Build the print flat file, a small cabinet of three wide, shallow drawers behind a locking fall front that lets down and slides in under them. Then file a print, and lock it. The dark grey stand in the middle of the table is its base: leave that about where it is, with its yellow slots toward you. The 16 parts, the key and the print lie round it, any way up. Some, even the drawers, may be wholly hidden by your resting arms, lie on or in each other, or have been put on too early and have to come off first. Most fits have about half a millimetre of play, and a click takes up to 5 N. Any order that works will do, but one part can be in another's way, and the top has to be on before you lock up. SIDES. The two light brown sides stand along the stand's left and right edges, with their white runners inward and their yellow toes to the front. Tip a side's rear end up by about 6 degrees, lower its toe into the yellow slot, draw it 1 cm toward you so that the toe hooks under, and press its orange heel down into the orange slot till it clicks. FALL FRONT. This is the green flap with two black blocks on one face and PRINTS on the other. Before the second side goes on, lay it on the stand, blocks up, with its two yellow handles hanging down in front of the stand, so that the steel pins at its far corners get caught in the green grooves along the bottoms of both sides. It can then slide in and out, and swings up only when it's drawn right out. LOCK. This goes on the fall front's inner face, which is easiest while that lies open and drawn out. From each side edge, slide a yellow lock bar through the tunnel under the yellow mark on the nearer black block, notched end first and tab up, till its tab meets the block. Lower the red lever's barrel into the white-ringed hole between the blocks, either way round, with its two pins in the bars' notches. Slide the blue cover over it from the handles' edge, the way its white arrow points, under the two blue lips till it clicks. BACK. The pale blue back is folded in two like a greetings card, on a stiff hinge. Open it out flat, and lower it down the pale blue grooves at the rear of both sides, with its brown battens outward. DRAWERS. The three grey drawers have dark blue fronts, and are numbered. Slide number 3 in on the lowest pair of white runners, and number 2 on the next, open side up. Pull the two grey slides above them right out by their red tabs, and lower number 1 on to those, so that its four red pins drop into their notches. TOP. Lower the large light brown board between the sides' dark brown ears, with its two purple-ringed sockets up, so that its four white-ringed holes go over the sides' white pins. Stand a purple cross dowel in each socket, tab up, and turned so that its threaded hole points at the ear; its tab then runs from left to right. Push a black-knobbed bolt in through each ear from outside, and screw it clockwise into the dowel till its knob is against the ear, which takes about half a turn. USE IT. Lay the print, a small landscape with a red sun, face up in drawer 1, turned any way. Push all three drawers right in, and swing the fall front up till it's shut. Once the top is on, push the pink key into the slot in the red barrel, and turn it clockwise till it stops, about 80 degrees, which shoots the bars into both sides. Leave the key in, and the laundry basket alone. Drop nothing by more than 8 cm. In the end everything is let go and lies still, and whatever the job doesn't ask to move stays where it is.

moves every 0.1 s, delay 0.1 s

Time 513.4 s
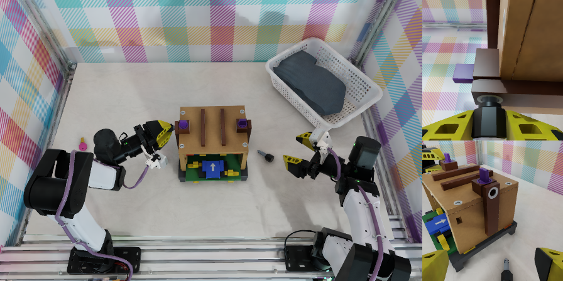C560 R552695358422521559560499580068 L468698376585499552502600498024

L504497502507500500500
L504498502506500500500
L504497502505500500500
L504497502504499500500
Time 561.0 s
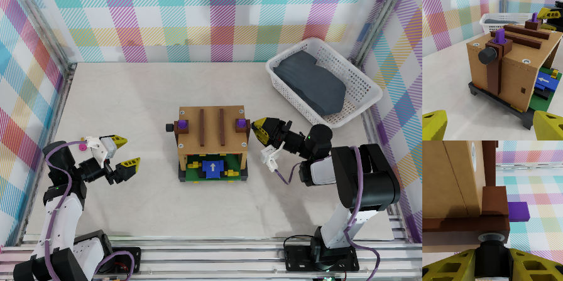C560 R529697380413499549501400500023 L443694356578521559561500421069

R498498500
R498499500
R498499500
R498499500
R499499500
R499499500
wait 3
R498499500497500501505
R497500499493500501500
R496500499483500501500
R496501499473500500500
R496502500466499501500
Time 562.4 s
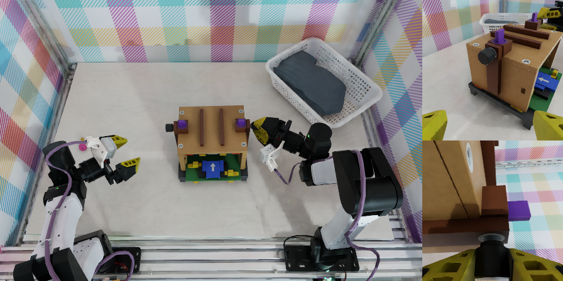C560 R529697380414505550500401511023 L443694356578521559561500421069

R496502500463498501500
R496502500461498501500
R497502500460498501500
R497503499460499501500
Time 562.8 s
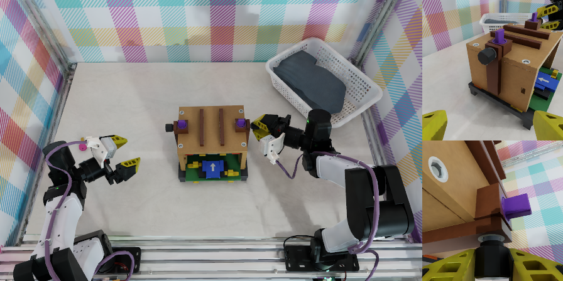C560 R529698380414523545500411545024 L443694356578521559561500421069

R497503499460500501500
R497503499461500501500
R497503499461500502500
R497503499461499503500
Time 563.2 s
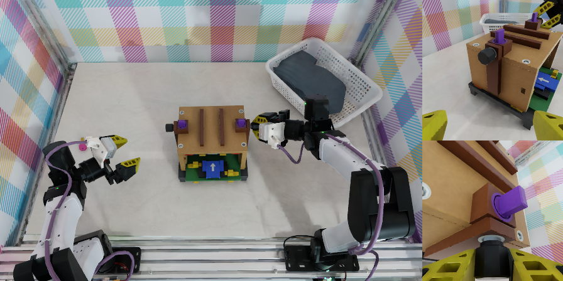C560 R529699379415540534499433575024 L443694356578521559561500421069

R496503498461499503500
R496503498460499504500
R496503498460500505500
R496503498460500505500
